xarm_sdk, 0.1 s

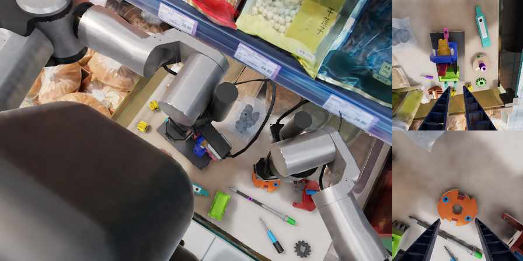R 354 -202 55, 1 4 -100, 60 -80 -3, 58. L 311 45 176, 2 8 -100, -98 19 0, 20. Camera 112 -112 886, 28 18 -94, 54 -84 0
right.set_servo_cartesian([354.0, -201.7, 55.3, -178.5, -1.7, 37.2])
right.set_gripper_position(488)
left.set_servo_cartesian([310.6, 44.9, 176.5, -179.7, 4.8, -100.8])
left.set_gripper_position(171)

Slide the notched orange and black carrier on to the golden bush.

right.set_servo_cartesian([358.4, -197.7, 40.7, -180.1, 0.3, 38.7])
right.set_gripper_position(797)
left.set_servo_cartesian([279.6, 84.1, 153.9, -179.3, 13.0, -102.7])
left.set_gripper_position(162)
